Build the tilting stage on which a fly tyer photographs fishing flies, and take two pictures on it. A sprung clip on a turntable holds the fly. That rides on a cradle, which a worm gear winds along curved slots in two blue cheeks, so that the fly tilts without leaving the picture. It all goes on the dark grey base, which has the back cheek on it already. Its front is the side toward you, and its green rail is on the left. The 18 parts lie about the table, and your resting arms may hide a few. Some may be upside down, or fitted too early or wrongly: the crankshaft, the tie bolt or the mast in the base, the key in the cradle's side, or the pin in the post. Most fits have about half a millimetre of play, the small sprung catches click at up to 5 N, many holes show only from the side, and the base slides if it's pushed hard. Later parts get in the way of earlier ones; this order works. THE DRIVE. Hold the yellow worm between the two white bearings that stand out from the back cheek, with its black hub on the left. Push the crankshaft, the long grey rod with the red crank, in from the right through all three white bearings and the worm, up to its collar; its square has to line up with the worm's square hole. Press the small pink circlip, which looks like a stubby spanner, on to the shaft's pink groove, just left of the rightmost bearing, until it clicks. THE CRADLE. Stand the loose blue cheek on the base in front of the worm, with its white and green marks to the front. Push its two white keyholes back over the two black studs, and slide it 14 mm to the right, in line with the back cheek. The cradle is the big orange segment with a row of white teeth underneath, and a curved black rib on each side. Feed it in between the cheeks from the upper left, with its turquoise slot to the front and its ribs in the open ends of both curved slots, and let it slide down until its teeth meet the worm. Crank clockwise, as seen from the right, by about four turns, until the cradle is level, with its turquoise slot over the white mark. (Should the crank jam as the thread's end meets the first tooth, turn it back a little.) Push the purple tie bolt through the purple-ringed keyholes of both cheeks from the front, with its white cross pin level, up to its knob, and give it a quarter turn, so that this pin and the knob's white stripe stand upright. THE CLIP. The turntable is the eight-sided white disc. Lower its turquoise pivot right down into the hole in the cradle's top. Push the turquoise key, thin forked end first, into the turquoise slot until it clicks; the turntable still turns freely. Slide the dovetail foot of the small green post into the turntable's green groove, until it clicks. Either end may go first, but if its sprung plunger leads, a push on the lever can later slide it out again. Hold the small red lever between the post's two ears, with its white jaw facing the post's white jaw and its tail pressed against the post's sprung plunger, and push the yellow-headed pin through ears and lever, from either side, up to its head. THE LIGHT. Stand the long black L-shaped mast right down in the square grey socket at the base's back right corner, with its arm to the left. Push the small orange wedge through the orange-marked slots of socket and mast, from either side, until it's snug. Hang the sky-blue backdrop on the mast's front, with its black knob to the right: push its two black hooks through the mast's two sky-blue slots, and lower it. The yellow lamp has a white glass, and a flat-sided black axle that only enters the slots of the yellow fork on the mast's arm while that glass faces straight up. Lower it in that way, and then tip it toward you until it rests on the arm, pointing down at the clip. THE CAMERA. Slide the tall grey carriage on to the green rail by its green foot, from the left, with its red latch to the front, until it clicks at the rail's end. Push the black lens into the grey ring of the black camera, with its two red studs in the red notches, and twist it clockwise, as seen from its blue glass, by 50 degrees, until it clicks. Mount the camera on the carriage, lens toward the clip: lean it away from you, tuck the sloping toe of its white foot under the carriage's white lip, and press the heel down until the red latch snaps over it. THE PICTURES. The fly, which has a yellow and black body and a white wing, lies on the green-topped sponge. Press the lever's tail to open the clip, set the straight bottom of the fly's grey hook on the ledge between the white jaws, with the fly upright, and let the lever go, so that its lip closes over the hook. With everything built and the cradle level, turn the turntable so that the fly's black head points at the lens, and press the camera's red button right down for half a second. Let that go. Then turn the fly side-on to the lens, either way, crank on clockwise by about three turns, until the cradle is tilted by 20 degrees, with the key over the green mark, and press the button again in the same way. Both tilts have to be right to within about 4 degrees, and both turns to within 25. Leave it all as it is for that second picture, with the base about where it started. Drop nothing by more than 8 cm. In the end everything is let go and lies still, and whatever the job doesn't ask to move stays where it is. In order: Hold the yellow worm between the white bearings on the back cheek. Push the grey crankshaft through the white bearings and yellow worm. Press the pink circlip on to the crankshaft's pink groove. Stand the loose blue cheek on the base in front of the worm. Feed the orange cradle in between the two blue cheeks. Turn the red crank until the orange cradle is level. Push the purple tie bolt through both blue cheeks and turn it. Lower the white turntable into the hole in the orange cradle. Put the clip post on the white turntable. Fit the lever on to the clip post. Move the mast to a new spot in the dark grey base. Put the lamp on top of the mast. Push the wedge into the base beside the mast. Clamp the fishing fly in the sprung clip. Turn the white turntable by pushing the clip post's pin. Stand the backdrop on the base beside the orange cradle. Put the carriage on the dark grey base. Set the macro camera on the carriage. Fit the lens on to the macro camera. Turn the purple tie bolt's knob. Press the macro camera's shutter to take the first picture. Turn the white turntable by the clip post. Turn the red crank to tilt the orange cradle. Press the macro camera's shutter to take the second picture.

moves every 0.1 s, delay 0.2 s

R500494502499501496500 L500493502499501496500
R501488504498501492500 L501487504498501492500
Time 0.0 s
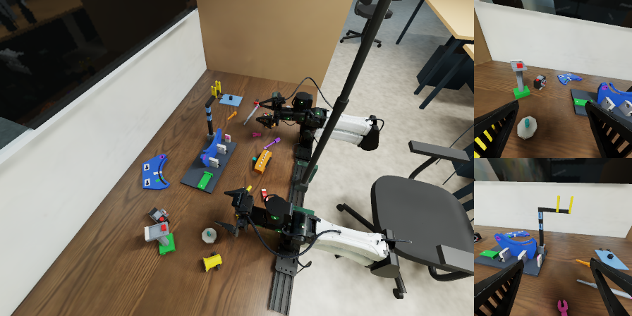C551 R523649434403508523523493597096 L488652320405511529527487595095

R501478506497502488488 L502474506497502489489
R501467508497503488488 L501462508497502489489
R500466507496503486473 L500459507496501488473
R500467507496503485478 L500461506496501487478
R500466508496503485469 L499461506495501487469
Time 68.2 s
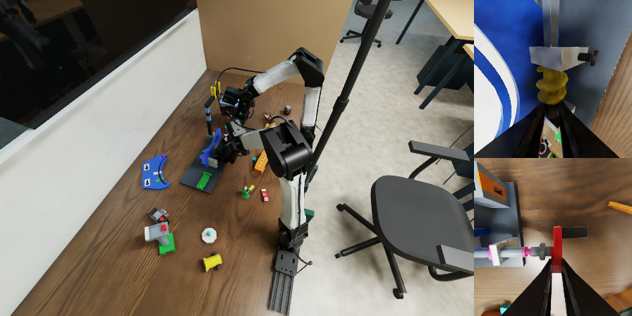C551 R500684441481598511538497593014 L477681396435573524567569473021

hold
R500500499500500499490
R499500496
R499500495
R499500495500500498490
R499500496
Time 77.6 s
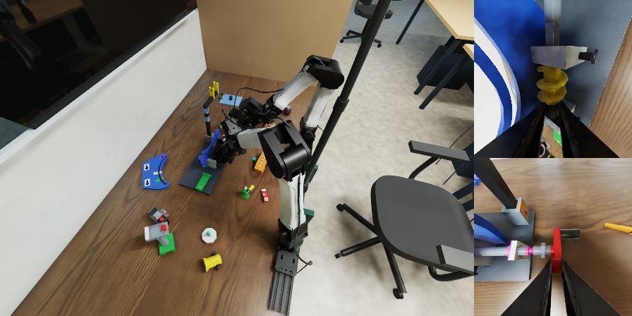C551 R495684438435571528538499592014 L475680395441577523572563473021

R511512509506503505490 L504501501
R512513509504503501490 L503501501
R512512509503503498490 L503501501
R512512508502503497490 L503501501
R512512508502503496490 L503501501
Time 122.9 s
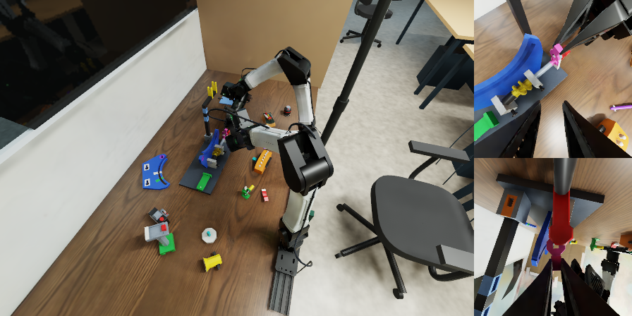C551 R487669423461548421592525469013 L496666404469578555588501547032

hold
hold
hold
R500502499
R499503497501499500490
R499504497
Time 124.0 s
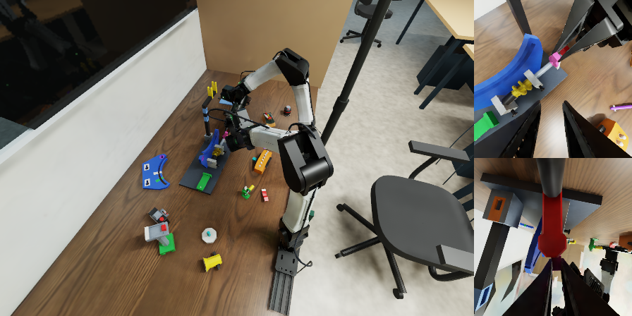C551 R487671421463547420593523470013 L496666404469578555588501547032

R498499502
R498499502
R498499502
R498498502
R498498502
R498499502
hold
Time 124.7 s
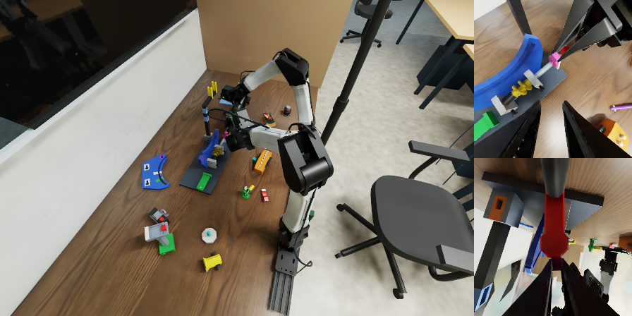C551 R486670421462548420592525471013 L496666404469578555588501547032

hold
hold
hold
R501501502
R501501503
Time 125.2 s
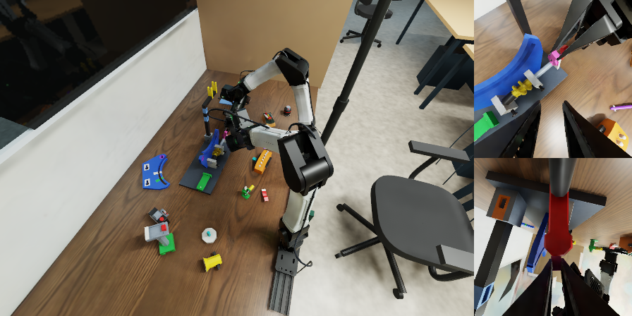C551 R486670422462548421592525471013 L496666404469578555588501547032

R501501503
R500501503
R500500503
R500500502
R500500502
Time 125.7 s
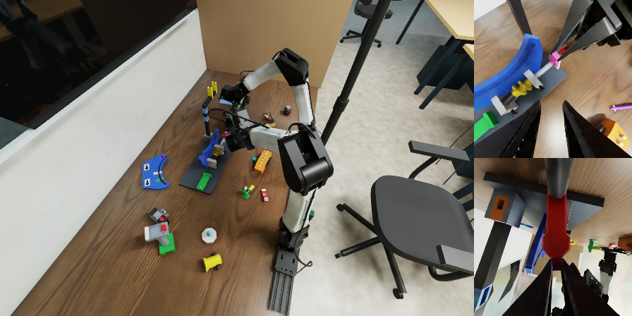C551 R486671422463548420593525472013 L496666404469578555588501547032

R500500502
hold
hold
R500500502500501499490
R500499503
R500499503
R500500503
R500500502
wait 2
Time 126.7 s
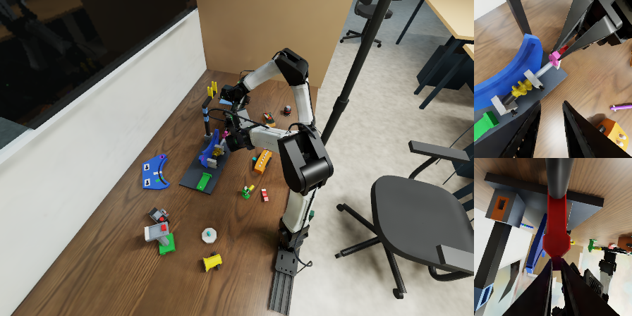C551 R486671422463548421593525472013 L496666404469578555588501547032

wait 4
R500501500
R500502500
R499503500
R499504501
R500503502
R501501503
R500500504
R500500503
R500500503
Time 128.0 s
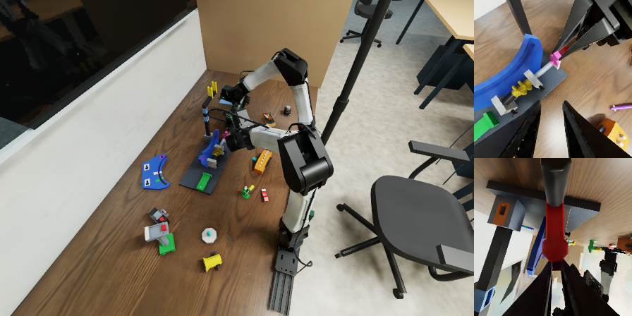C551 R487672423463548421593523471013 L496666404469578555588501547032

R500500503
R500501502
R500502502
R499502502
R500503501
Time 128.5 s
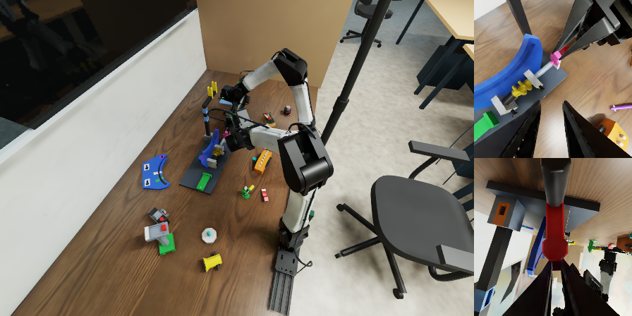C551 R487672423464548420593523471013 L496666404469578555588501547032

R500504501
R500504500
R499505500
R499506500
R499506500
R500506500
R500507499
R500508499
R500507499
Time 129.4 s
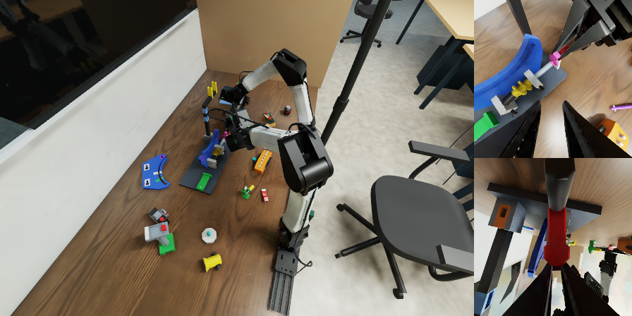C551 R486673423463548420593523471013 L496666404469578555588501547032

R501506499
R501505499
R501505499
R501505499
R501505499
R501504499
R502502499
R502502499
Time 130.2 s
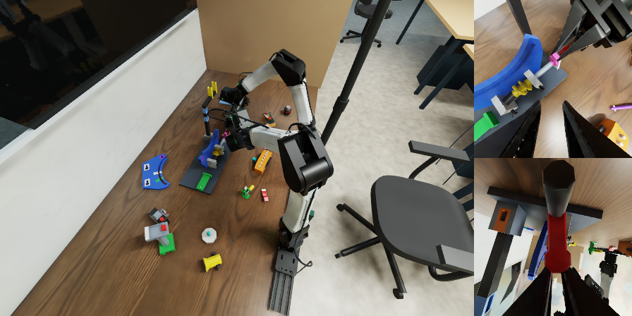C551 R486674423463548420593524471013 L496666404469578555588501547032

R502502499
R502501499
R502501499
R502501499
R502501499
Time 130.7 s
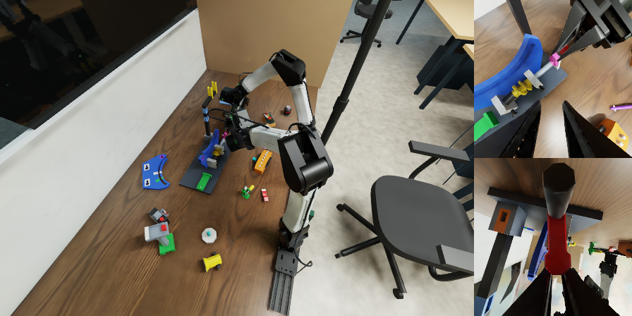C551 R486674423463548421593524471013 L496666404469578555588501547032

R501501499
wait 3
R501501500
R500502500
R499503500
R499504501
R499505501
R498506501
R498507501
R498508501
R498508501
R498508501
R498507501
R498507501
R498507501
R498507501
R498507501
R499507502
R498507502
R498507501
R498507501
R499507501
R499507502
R499506501
R499505501
R499505501
R499505501
R499506501
R499507501
R498508501502500500490
R498509501
R498510501
R498512501503499499490
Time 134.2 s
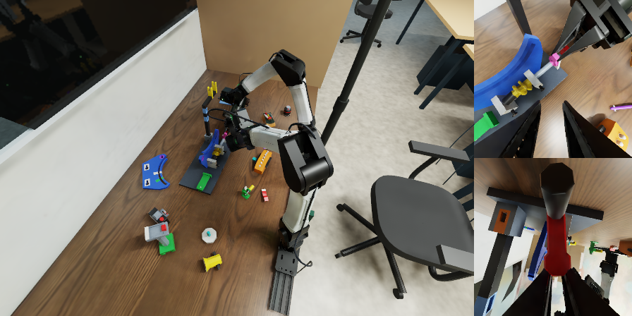C551 R485674423462547420592524470013 L496666404469578555588501547032

R498511501503499499490
R498511501503499499490
R498511501503499499490
R498511501503499499490
R498511501503499499490
R498511501503499499490
R498511501503499499490
R498511501503499499490
R498511501503499499490
R498511501503499499490
R498511501503499499490
R498511501503499499490
R498511501503499499490
R499510501503499499490
R499509501
R499507501
R499506500502500499490
R499505500
R500504500501500499490
R499506500
R499507500502499500490
R498508500
R498509500503498499490
R498510500503498499490
R497512501503498499490
R497513501504498499490
R497514501504498499490
R497514501504498499490
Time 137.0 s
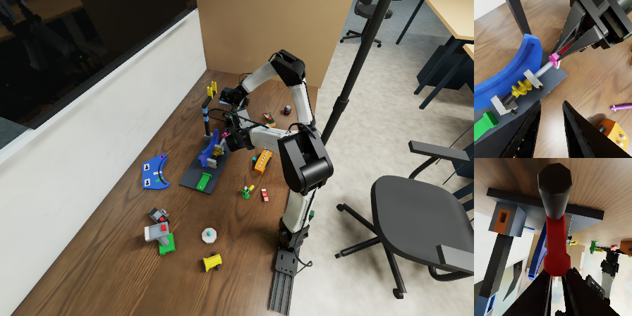C551 R485674423462546420592523470013 L496666404469578555588501547032

R497514501504498499490
R497514501504498500490
R497514501504498499490
R497514501504498499490
R497514501505498499490
R498514501505498499490
R498514501505498499490
R498514501505498499490
R498514501505498499490
R498514501505498499490
R498514501505498499490
R498514501505498499490
R498513501504498499490
R498511500504498499490
R498510500503498499490
R499509500503499500490
R499507500
R499506500502499499490
R500505500
R500504500501499500490
R499506500
R499507500
R499508499502498499490
R498510499502498499490
R498511500503498500490
R497512500503498500490
R497513500503497500490
R497515500504497499490
R497516500504497500490
R497517500505497500490
R497517500505497499490
R497517500505497499490
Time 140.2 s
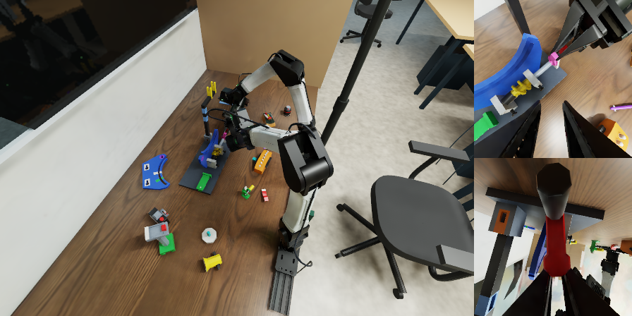C551 R485674423462545419592523470013 L496666404469578555588501547032

R498517500505497499490
R498517500505497499490
R498517500505497499490
R498517500505497498490
R499517500505498498490
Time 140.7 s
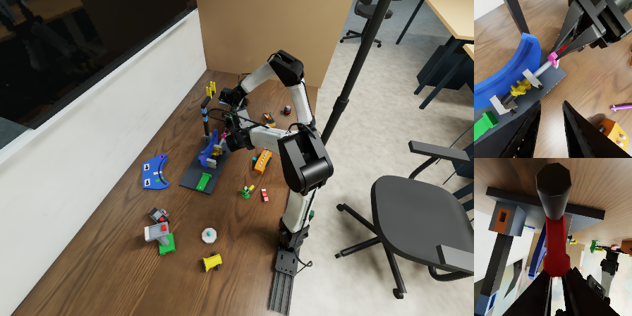C551 R484674423462544419592524470013 L496666404469578555588501547032

R499517500505498498490
R499517500505498498490
R499517500505498498490
R499517500505498498490
R499517500505498498490
R499517500505498498490
R499515500505498498509
R499514500504498499500
R499512500504499499500
R500510500503499499500
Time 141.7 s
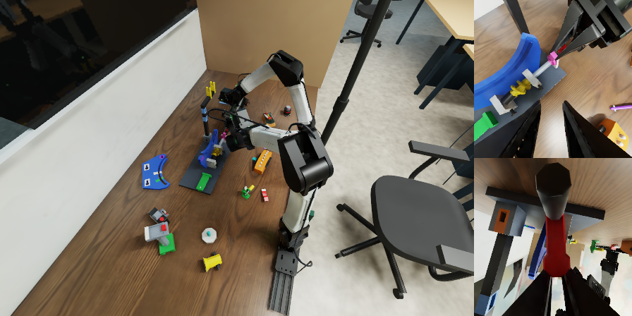C551 R484674423462544419592524470014 L496666404469578555588501547032

R500509500503499499500
R500507500
R500506500502500499500
R500504500
R500502500501500499500
R500501500
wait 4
R500501500504501499500
R500501499507502497500
R500501499511503496500
R500501499515503495500
R501500500517504494500
R502499501517505494500
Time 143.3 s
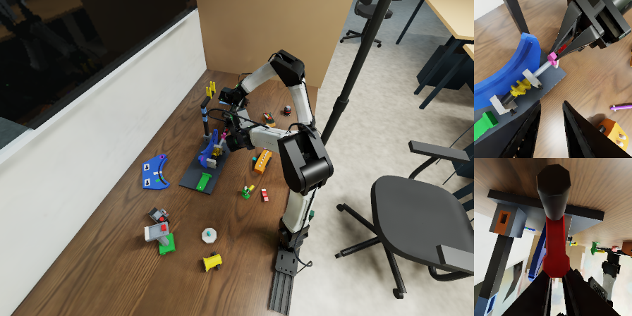C551 R484675423462550422592523470014 L496666404469578555588501547032

R502499502516505494500
R502498502516506494500
R502498502516506494500
R502498502516506494500
R502498502515506494500
